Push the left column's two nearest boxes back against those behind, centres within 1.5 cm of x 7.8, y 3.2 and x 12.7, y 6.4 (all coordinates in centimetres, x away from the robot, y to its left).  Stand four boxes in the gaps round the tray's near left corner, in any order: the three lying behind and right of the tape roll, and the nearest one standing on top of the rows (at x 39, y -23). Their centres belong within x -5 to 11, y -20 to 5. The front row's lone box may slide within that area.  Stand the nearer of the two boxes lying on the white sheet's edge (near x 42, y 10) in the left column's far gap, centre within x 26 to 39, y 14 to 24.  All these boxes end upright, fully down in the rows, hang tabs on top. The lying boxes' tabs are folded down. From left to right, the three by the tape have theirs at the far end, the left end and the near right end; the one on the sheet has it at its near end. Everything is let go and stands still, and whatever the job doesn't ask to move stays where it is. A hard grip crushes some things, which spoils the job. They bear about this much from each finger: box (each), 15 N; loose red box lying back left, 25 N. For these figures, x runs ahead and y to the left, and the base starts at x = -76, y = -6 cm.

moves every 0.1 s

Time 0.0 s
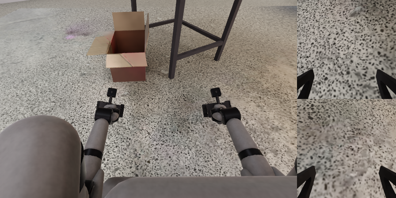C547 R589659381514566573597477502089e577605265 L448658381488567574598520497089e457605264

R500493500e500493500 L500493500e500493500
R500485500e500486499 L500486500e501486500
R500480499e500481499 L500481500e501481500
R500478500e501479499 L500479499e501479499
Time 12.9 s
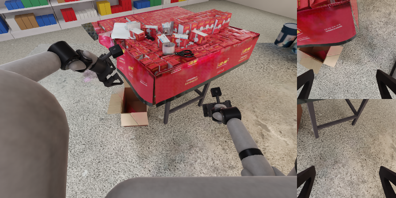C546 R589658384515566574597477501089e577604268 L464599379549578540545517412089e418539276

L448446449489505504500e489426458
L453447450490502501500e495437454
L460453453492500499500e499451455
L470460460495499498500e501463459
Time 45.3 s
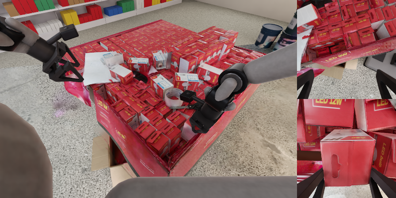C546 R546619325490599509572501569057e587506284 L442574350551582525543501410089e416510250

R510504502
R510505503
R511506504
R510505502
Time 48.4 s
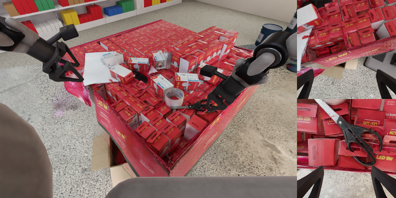C546 R560603342473594519570506572066e594500273 L442574350551582525543501410089e416510250

R537483550514499517500
R535483550514498518500
R536485549514497518500
R538489548514498518500
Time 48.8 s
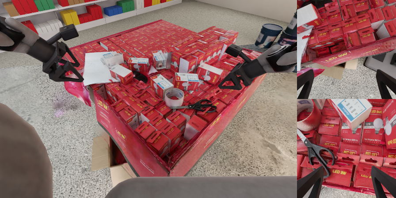C546 R574596363449578535565509575066e600508273 L442574350551582525543501410089e416510250

R537501546514498519500
R536511545514497520500
R531525534511497517511
R519532526509497515511
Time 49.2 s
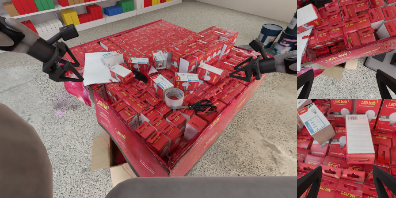C546 R590598381431555547561509579073e602525283 L442574350551582525543501410089e416510250

R509526518507497511506
R504519513505498508500
R500509506503499505500
R497500504
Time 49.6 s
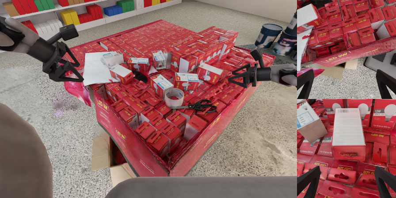C546 R593607385425546548559512580076e599539289 L442574350551582525543501410089e416510250

R497496502
R497494502
R497494502
R497495502
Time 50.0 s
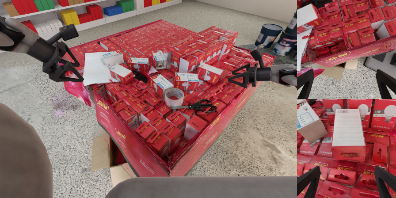C546 R593606385425545548558512580076e599539289 L442574350551582525543501410089e416510250

R497496502
R498497502
R499498501
hold
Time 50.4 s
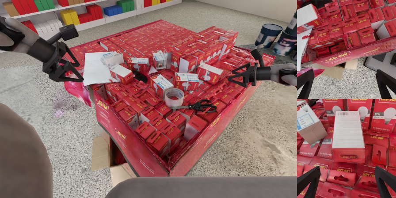C546 R592606385425545548558511581076e599539290 L442574350551582525543501410089e416510250

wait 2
R497499502
R495500504
R493500505500499500500
R494500504
R498502503
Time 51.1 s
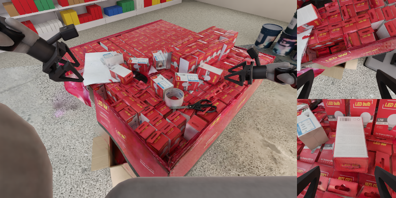C546 R589605387423543548557511582076e597539291 L442574350551582525543501410089e416510250

R498503503
R496502504
R496503503
R498503504498500500500
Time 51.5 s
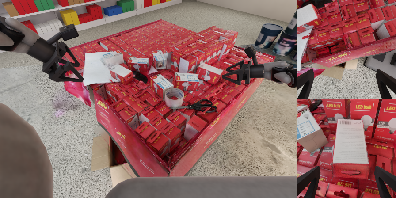C546 R587605389423543547556510582076e596540292 L442574350551582525543501410089e416510250

R499505503
R496506503
R496507501
R497508501
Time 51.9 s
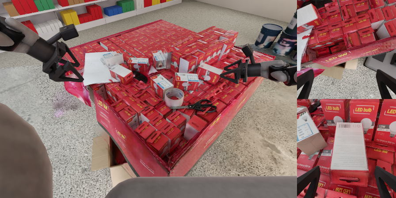C546 R585605391423543547556510582076e594541294 L442574350551582525543501410089e416510250

R498508501
R498508502
R498507502
R498507502
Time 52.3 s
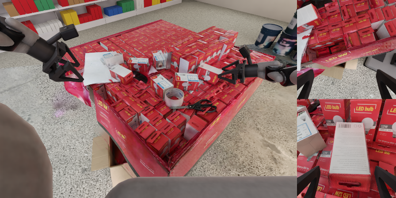C546 R583606392422543547555510583076e592542295 L442574350551582525543501410089e416510250

R498508502
R498509502
R498508501
R498507502
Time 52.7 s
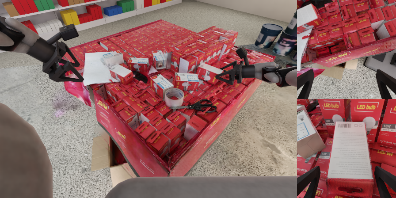C546 R581608393422543547555511583076e591544296 L442574350551582525543501410089e416510250

R498507502
R497508502
R498508501
R500506501499501499495
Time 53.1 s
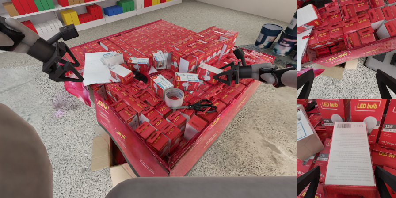C546 R580610394423543547555511583075e589545297 L442574350551582525543501410089e416510250

R502504500499501499495
R503503499499501499493
R503502499499501499493
R503503499499501499493
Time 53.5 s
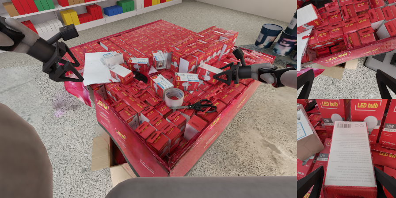C546 R579610394423543547555511583064e588545297 L442574350551582525543501410089e416510250

R504502500499501499493
R502502500499501499493
R502502499499501500493
hold
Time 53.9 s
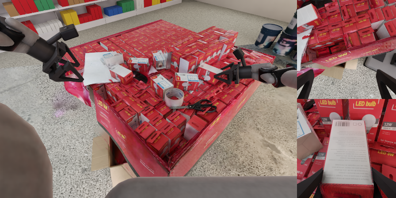C546 R580610394423544547556510582056e589545297 L442574350551582525543501410089e416510250

hold
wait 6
R500488499
R500477500
R501463497
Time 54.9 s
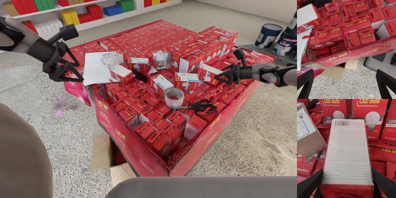C546 R580609391423545545556514582056e592541295 L442574350551582525543501410089e416510250

R503449498
R505453498503501499500
R506465498503501499500
R501481499
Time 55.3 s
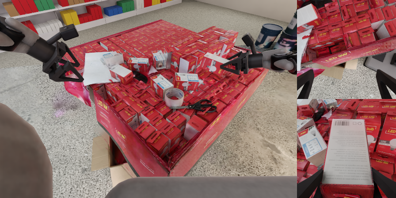C546 R581594390423544547556511582056e597531290 L442574350551582525543501410089e416510250

R499492501
R499495502
R499494502
R498494503
R498495503
R499496502
R499496502
R499497501
R499498501
hold
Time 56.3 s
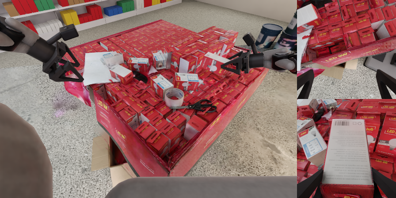C546 R581594390424544547557511582056e598530289 L442574350551582525543501410089e416510250

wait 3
R497498495501495497500
R494496491501491494500
R490493485503484490500
R487489482504479488500
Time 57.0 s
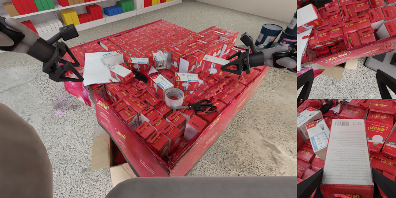C546 R579593386422551537545504589056e597528289 L442574350551582525543501410089e416510250

R485489479504477486500
R486490479504477486500
R488489479504477486500
R486490478504477486500
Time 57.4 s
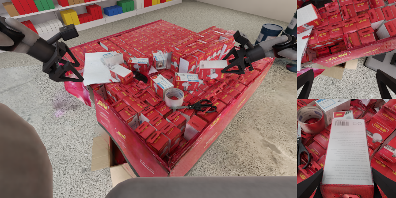C546 R574590377426565516515493599056e595523289 L442574350551582525543501410089e416510250

R486490478504477485500
R485489478504476485500
R486489478504476486500
R486490478503476486500
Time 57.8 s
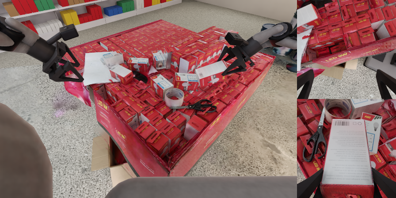C546 R568587369438579498481488597056e592516288 L442574350551582525543501410089e416510250

R488491478503477485500
R487490478504477485500
R486489478504476486500
R487490479505476487500
